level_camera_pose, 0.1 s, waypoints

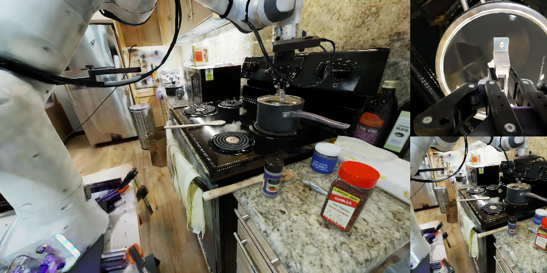R 298 142 656, 6 100 0, -98 6 16, 18. Camera 356, -3 45 89, 100 7 0
R574535414506600500402506516018

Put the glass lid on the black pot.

R574536414506600500402506517039
